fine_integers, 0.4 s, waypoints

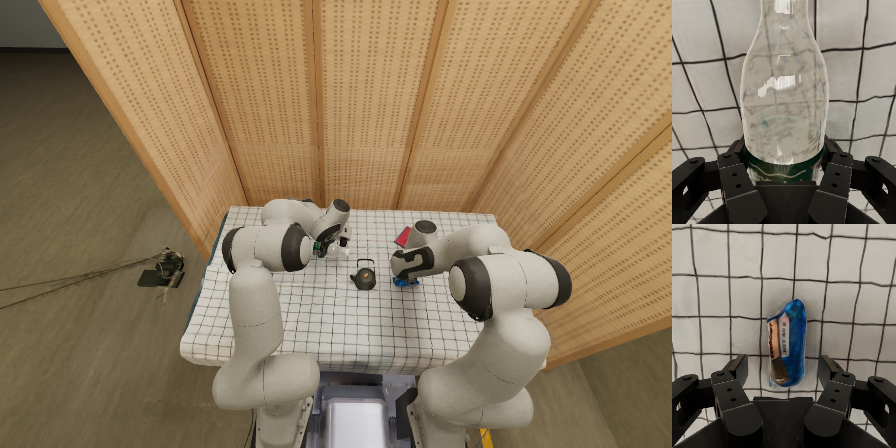R 478 -186 72, 1 -1 -100, -100 -5 0, 63. L 594 187 40, 2 26 -96, -100 5 -1, 57. Camera -127 75 1153, 62 4 -79, 7 -100 0
47769,-18625,7200,22710,-21623,198,6297,59415,18657,4033,-20204,21255,2638,5729

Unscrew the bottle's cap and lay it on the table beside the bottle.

47590,-18615,8874,22735,-21616,67,6331,59181,18697,7493,-20235,21312,2665,1729
